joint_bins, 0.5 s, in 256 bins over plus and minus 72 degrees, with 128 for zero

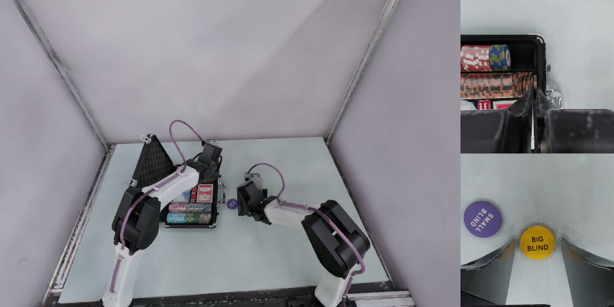R joints 33 104 55 -7 20 26, 361 -123 22, 64 0 -77, 1 -100 0, 62. L joints -32 130 105 -24 -17 -24, 503 29 79, 69 -10 -72, -6 -100 8, 3. Camera -79 -14 869, 66 -3 -75, -5 -100 0

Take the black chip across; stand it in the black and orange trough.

128 128 128 128 128 128 188 128 128 127 128 128 128 0
